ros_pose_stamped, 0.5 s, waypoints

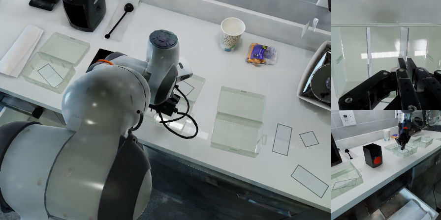R 480 -88 54, 1 4 -100, 32 95 4, 5. Camera -1 -151 962, 45 4 -89, 9 -100 0
pose: {position: {x: 0.4796, y: -0.0879, z: 0.0539}, orientation: {x: 0.164, y: 0.986, z: 0.019, w: 0.002}}
gripper: {position: 0.0050}

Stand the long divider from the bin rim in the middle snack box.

pose: {position: {x: 0.4778, y: -0.0860, z: 0.0517}, orientation: {x: 0.157, y: 0.987, z: 0.018, w: 0.002}}
gripper: {position: 0.0224}
